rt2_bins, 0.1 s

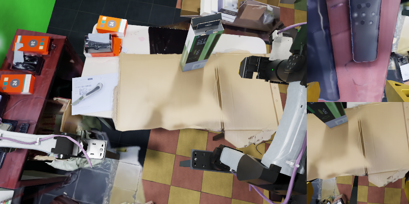R 274 -327 500, 44 1 -90, -2 -100 -2, 93. L -13 695 43, 0 3 -100, -6 -100 -3, 64. Camera -43 -13 1088, 29 2 -96, 10 -100 1

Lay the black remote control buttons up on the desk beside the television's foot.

0 128 128 128 128 128 128 0 128 128 133 128 128 128 79
